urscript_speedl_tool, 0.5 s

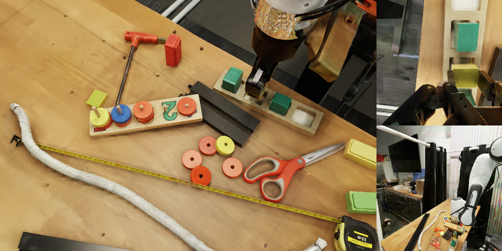R 134 506 348, 0 100 0, -48 0 -88, 31. Camera 555, 0 89 46, 100 0 0

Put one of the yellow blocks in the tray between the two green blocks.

speedl(in_tool([0.003, -0.001, 0.013, 0.00, 0.00, 0.02]), a=5)
rq_move(255)
